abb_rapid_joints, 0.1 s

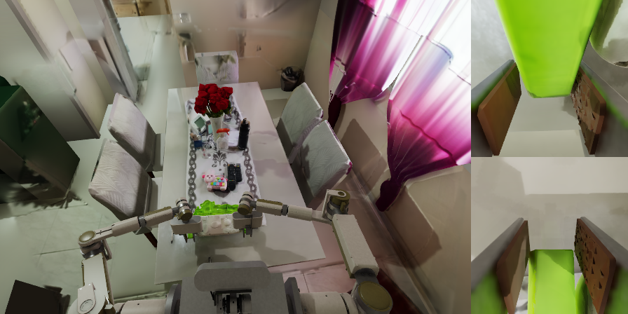R joints -20 82 -79 -98 -88 70, 404 -83 77, -21 -2 -98, -4 100 -1, 31. L joints 21 60 -97 -82 86 -70, 390 221 74, -20 -1 -98, 5 -100 0, 35. Camera -73 -2 1302, 64 -2 -77, -4 -100 0
T_ROB_R: MoveAbsJ [-20.0,82.4,-79.1,-97.7,-88.2,69.6], vmax, fine, tool0;
T_ROB_R: g_MoveTo 31.0;
T_ROB_L: MoveAbsJ [20.5,59.6,-97.3,-81.8,86.0,-69.7], vmax, fine, tool0;
T_ROB_L: g_MoveTo 34.5;

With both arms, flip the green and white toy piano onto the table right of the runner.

T_ROB_R: MoveAbsJ [-20.4,81.4,-81.2,-102.0,-87.0,70.3], vmax, fine, tool0;
T_ROB_R: g_MoveTo 4.5;
T_ROB_L: MoveAbsJ [21.3,59.2,-99.5,-77.1,84.9,-72.5], vmax, fine, tool0;
T_ROB_L: g_MoveTo 4.3;
